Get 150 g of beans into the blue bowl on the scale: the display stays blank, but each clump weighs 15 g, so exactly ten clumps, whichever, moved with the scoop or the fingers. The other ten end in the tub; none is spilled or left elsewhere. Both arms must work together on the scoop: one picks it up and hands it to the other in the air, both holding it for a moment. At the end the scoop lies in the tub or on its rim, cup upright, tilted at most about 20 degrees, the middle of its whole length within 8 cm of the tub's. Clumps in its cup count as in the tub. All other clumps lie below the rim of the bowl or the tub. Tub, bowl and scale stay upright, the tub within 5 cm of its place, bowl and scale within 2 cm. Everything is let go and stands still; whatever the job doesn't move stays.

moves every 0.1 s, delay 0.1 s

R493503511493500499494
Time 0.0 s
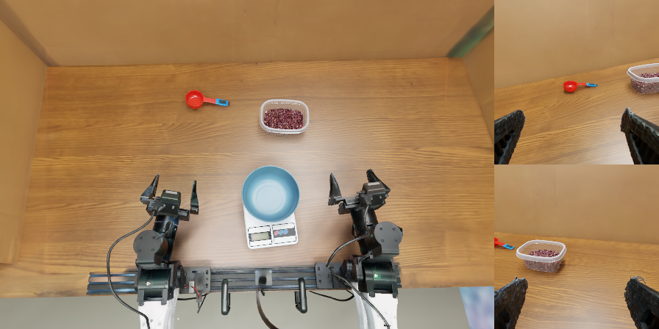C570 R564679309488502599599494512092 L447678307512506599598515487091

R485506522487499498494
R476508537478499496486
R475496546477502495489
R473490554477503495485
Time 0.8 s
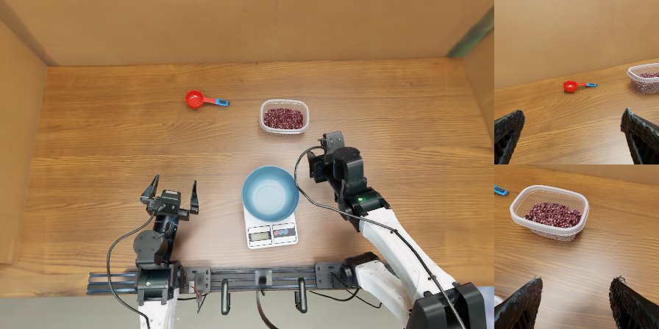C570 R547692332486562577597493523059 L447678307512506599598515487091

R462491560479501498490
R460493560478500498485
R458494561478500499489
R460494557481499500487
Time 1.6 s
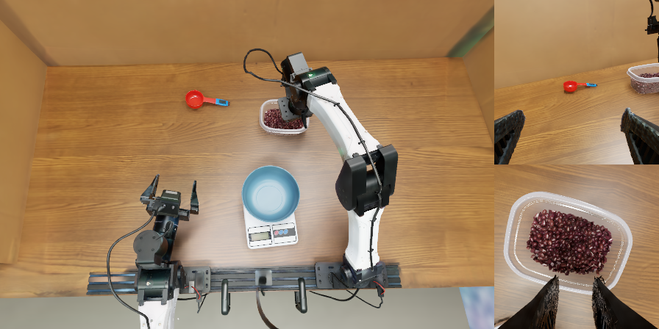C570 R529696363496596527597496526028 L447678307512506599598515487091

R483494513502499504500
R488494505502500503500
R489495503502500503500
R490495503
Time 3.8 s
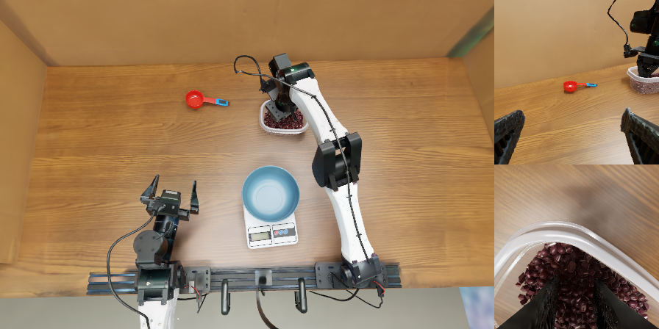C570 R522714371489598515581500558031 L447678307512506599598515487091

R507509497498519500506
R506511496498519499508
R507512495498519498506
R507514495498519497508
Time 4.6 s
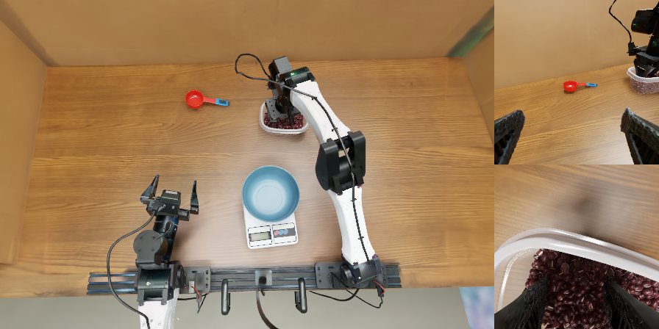C570 R522714371491597521596503528051 L447678307512506599598515487091

R508524489495520496507
R508524488494520496509
R506525488494519497506
R503524489494514497492
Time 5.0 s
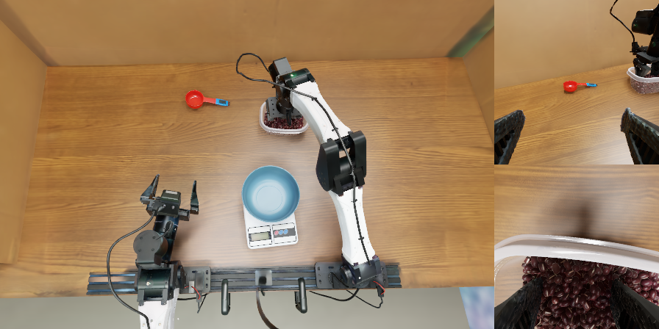C570 R523715371496597522599502510062 L447678307512506599598515487091

R502524489495509497492
R501521491495505496492
R501517493496502497492
R499510496497501497492
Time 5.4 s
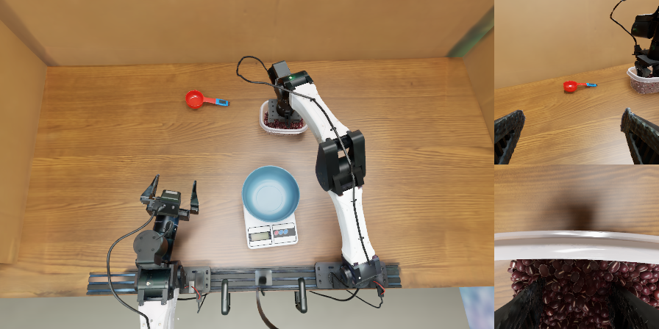C570 R524718370498598520600502501052 L447678307512506599598515487091

R498506498498500498492
R496504500499500499492
R496503501499499499492
R496503501499499499492
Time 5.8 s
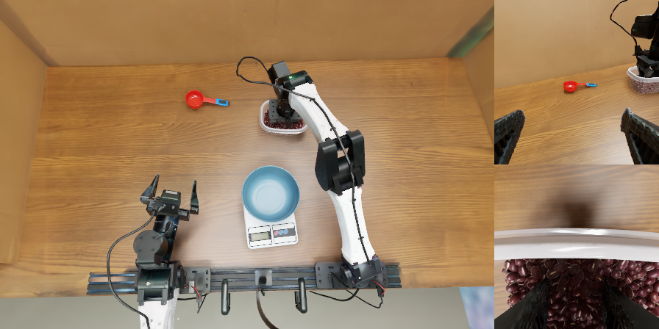C570 R525718369500598518600501500041 L447678307512506599598515487091

R496503502500499499492
R495503502500499499492
R496503501500499499495
R496503502500499499495
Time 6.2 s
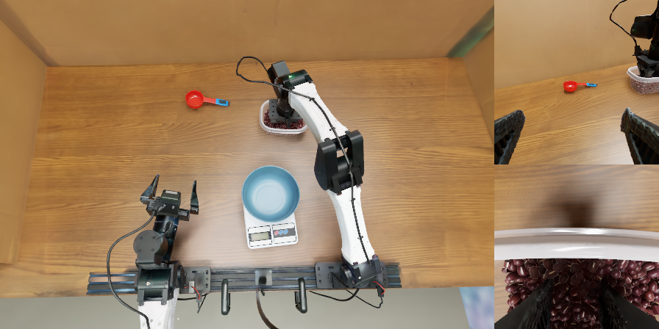C570 R525718369500598518600500500037 L447678307512506599598515487091

R496503501500499499506
R496503501
R496503501
R497497500500499499508
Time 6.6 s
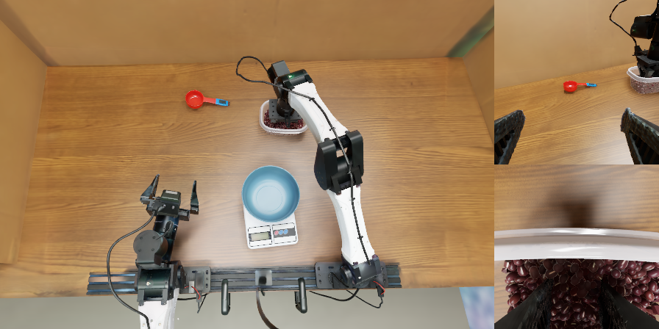C570 R525718369500598517600500500037 L447678307512506599598515487091

R498491500
R499474501
R499460502
R497449499505499500500
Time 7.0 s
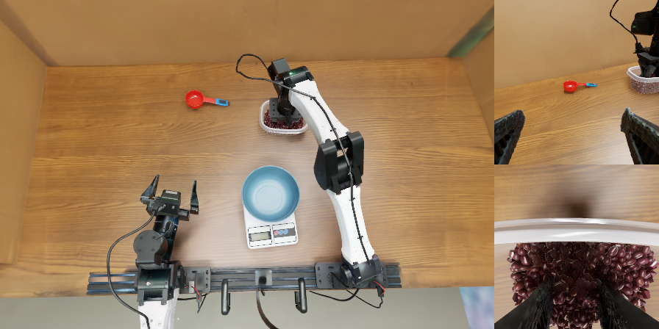C570 R525713368501599515600499500037 L447678307512506599598515487091

R495445495508499501500
R496447485509499500500
R495437480512499501500
R496440483513500501500
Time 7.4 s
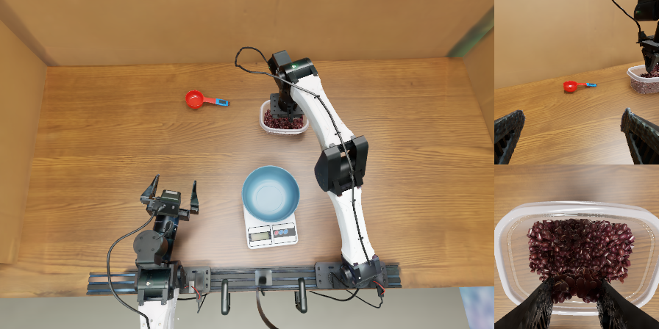C570 R525702364501599516600499501037 L447678307512506599598515487091

R498451487512501500500
R500472493508501499500
R501485497505501498500
R501489500504501498500
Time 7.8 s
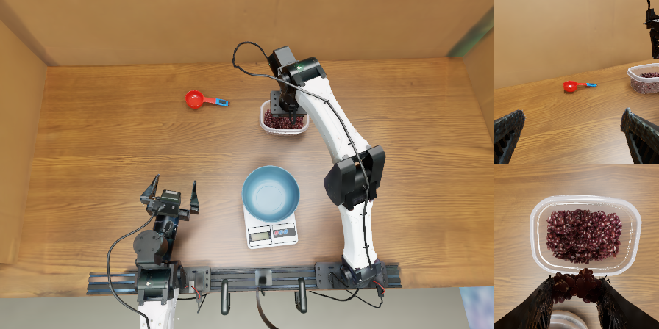C570 R524690360499597524600501501037 L447678307512506599598515487091

R501488501504501499500
R500488501504501499500
R500488501504501499500
R500488501504500499500
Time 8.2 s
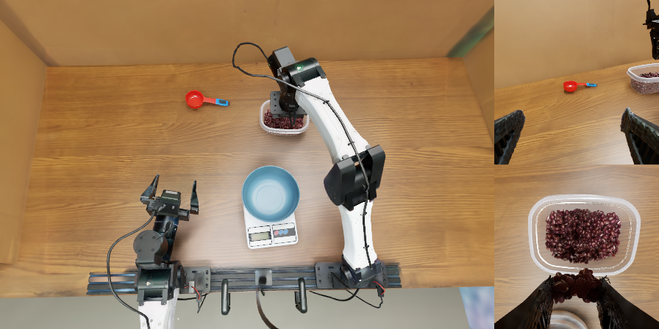C570 R524691360500597524600500500037 L447678307512506599598515487091

R500488501504500499500
R496487488504494499500
R492487476503488499500
R486484458502479499500
R482479450503473500500
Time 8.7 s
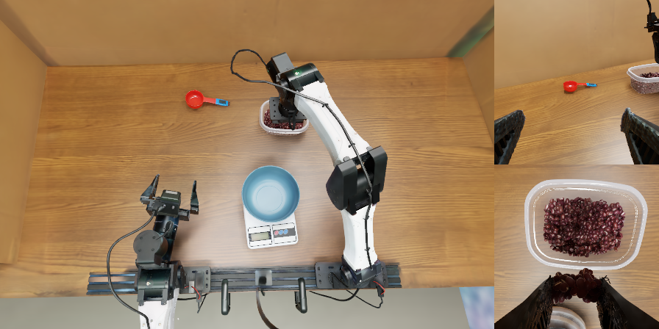C570 R523692354500598522600499506037 L447678307512506599598515487091

R480479446502469501500
R480481446502467501500
R480486444501470501500
R480489441501473501500
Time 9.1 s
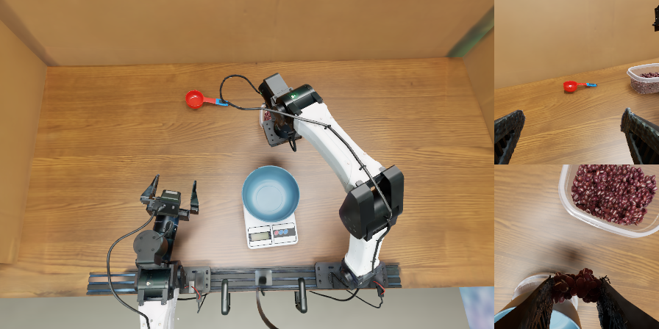C570 R518689336495598520594498534037 L447678307512506599598515487091

R481489439501474502500
R482490439501475502500
R484497443501475502500
R484506446500475502500
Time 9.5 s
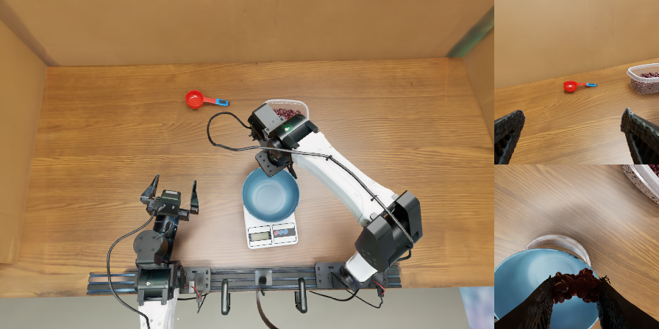C570 R513689316491598515581498558037 L447678307512506599598515487091

R489521462500483502500
R493530476500490502500
R498532488501496502500
R499529493
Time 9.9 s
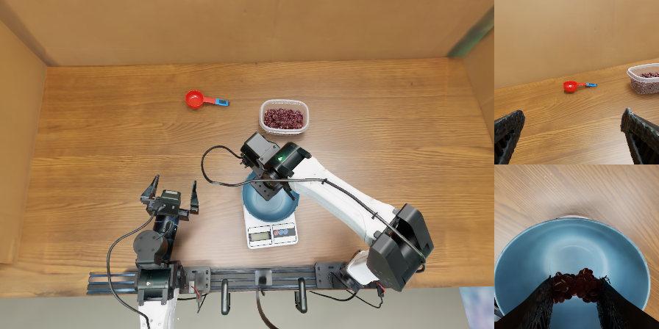C570 R509698304488598513571499571037 L447678307512506599598515487091

R499521495
R498515496
R498508497
R498503497
